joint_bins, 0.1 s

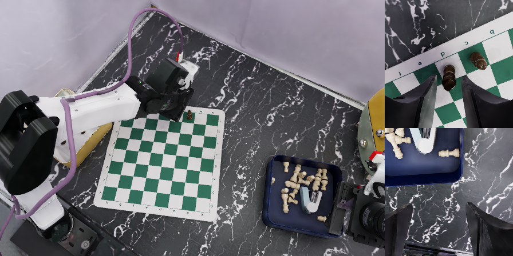R joints 7 100 88 -61 -4 -9, 355 -253 157, 31 10 -95, 31 -95 0, 69. L joints -11 109 72 -20 -7 -10, 429 243 49, 55 3 -83, 3 -100 -1, 32. Camera 143 -8 768, 33 22 -92, 54 -84 -1

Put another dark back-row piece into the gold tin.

128 128 128 128 128 128 192 127 129 128 128 126 127 76
